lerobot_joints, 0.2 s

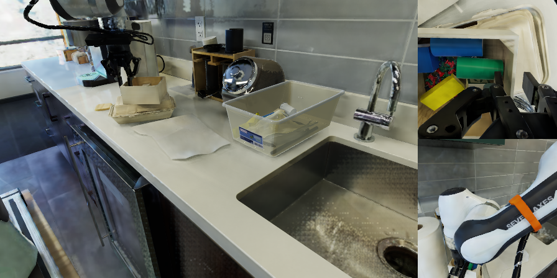R joints 27 30 16 -102 -11 130 5, 495 434 130, -1 0 -100, -67 74 0, 30. Camera 77 -441 370, 60 65 -46, 72 -70 -5
{"j1.pos": 27.3, "j2.pos": 29.8, "j3.pos": 15.6, "j4.pos": -101.5, "j5.pos": -10.7, "j6.pos": 129.9, "j7.pos": 4.7, "grip.pos": 34}

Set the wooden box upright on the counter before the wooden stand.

{"j1.pos": 27.1, "j2.pos": 29.6, "j3.pos": 15.4, "j4.pos": -103.2, "j5.pos": -11.2, "j6.pos": 132.8, "j7.pos": 5.1, "grip.pos": 34}
